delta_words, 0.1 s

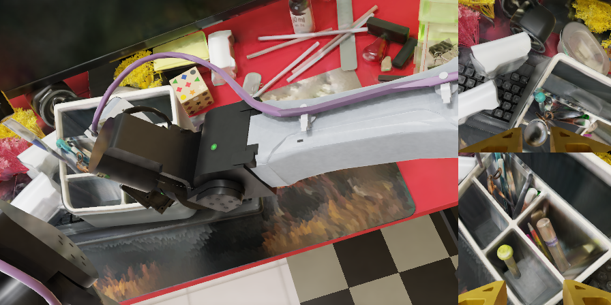R -251 536 312, -59 62 52, 63 -4 77, 29. L -444 463 369, -6 88 47, 88 -18 44, 12. Camera 735, -22 84 49, 97 26 0

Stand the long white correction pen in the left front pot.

R tipaway 0 close 1 L right 20 up 6 near 20 tipnear 2 cw 2 tipleft 4 close 12
